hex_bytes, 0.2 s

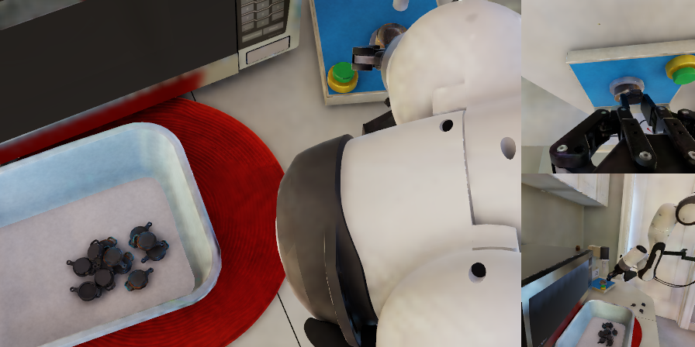R 176 873 636, 2 75 66, -100 0 3, 22. Camera 954, 0 88 47, 100 0 0

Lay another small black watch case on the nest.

7D37F286B800800800DCC
